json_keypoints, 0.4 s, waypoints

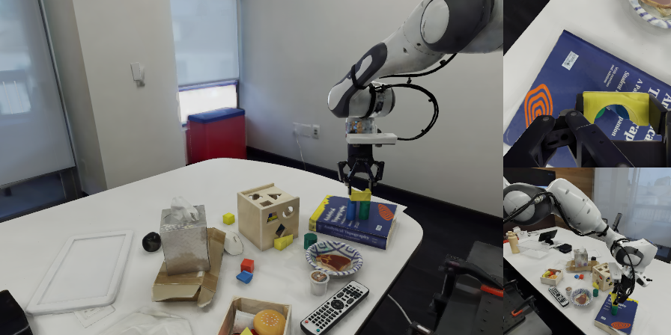R 506 -404 139, -22 28 -93, 80 61 0, 60. Camera 154 534 599, 60 -71 -36, -77 -64 -2
{"arm": {"points": [531.6, -438.5, 251.0, 473.6, -428.7, 138.9, 537.7, -380.1, 138.9]}}

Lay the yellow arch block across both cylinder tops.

{"arm": {"points": [534.6, -441.6, 244.4, 493.1, -420.6, 131.9, 526.4, -396.2, 131.8]}}
